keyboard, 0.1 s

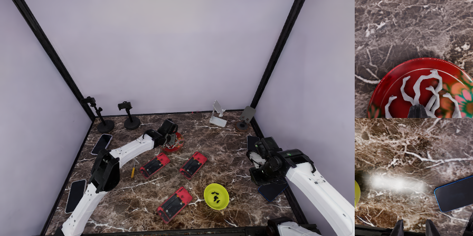R 319 693 270, -3 99 15, 98 0 20, 25. L -77 783 567, 12 78 61, 98 1 -20, 5. Camera 826, -2 73 68, 100 3 0

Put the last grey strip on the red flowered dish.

R> x1 L> d1 z19
